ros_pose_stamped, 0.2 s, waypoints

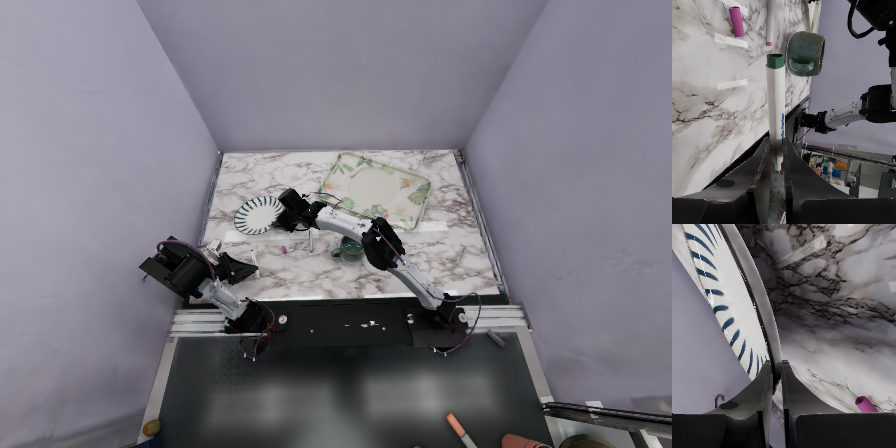R 354 260 55, 39 58 -72, -42 -58 -70, 7. L 161 315 93, 58 -76 -29, 10 -29 95, 11. Camera -160 42 959, 49 -1 -87, -2 -100 0
right_pose: {position: {x: 0.3544, y: 0.2600, z: 0.0545}, orientation: {x: -0.883, y: 0.282, z: -0.108, w: 0.361}}
right_gripper: {position: 0.0066}
left_pose: {position: {x: 0.1614, y: 0.3153, z: 0.0927}, orientation: {x: 0.772, y: 0.220, z: 0.216, w: 0.556}}
left_gripper: {position: 0.0112}

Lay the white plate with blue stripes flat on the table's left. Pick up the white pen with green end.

right_pose: {position: {x: 0.3770, y: 0.2769, z: 0.0595}, orientation: {x: -0.838, y: 0.285, z: -0.170, w: 0.433}}
right_gripper: {position: 0.0000}
left_pose: {position: {x: 0.1609, y: 0.3107, z: 0.1091}, orientation: {x: 0.756, y: 0.232, z: 0.222, w: 0.570}}
left_gripper: {position: 0.0000}
